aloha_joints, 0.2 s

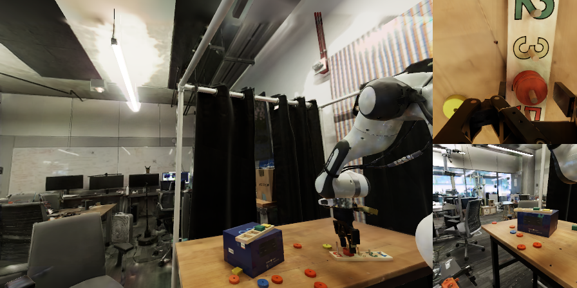R joints -45 12 12 -127 -3 139 -93, 457 -303 38, 0 0 -100, -87 49 0, 53. Camera -57 508 389, 90 -40 15, -40 -92 -5
[-0.793, 0.213, 0.204, -2.213, -0.050, 2.424, -1.615, 0.64]

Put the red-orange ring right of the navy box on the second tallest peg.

[-0.792, 0.203, 0.206, -2.211, -0.046, 2.411, -1.616, 0.65]
